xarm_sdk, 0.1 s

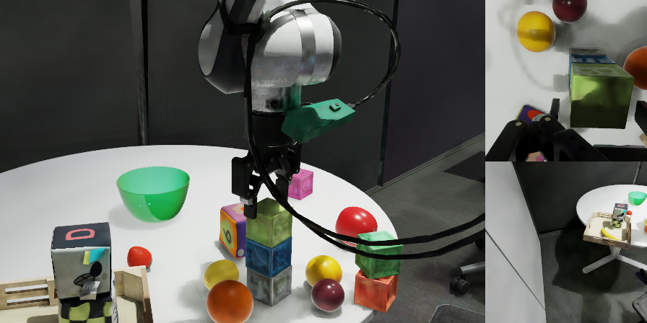R 465 -276 158, 2 -1 -100, 18 98 0, 76. Camera 56 496 568, 47 -81 -36, -86 -51 0
arm.set_servo_cartesian([464.9, -276.0, 157.5, -179.8, 1.0, 169.7])
arm.set_gripper_position(733)

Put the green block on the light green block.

arm.set_servo_cartesian([447.4, -279.1, 201.1, -180.0, 0.0, 167.0])
arm.set_gripper_position(732)
